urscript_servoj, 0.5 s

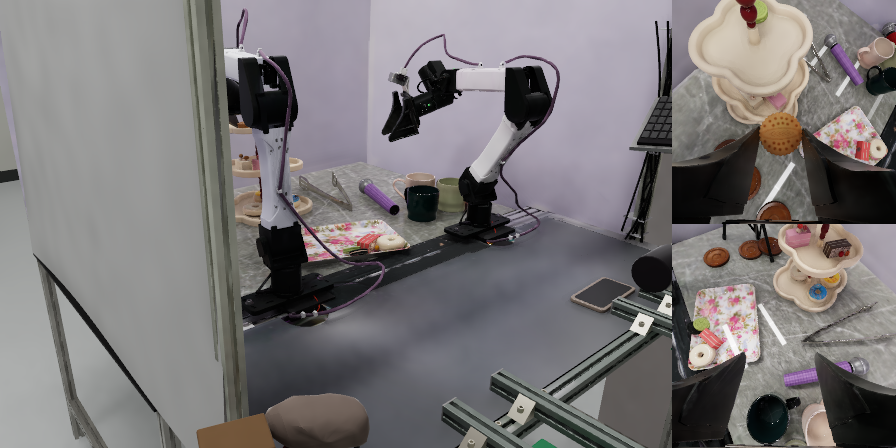R joints -8 57 51 -39 -61 -39, 251 -205 249, 47 81 -35, 86 -50 0, 87. L joints -9 96 97 -44 41 21, 405 147 300, 46 -73 -51, -79 -59 14, 49. Camera -881 879 583, 73 -58 -36, -62 -78 0
servoj([-0.1450, 1.0006, 0.8939, -0.6780, -1.0605, -0.6833]) # right
rq_move(1) # right
servoj([-0.1567, 1.6678, 1.6937, -0.7721, 0.7168, 0.3687]) # left
rq_move(111) # left

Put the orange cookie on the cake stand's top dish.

rq_move(0) # right
servoj([-0.1250, 1.9390, 1.9364, -0.4745, 0.7264, 0.2232]) # left
rq_move(128) # left
